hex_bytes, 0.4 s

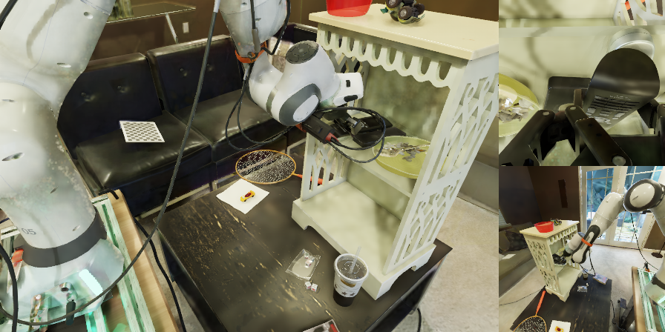R 272 448 802, 50 77 40, -55 -8 83, 52. Camera 894, -2 58 81, 100 3 0

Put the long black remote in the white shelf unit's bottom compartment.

7F38047FF8047E17E1DED
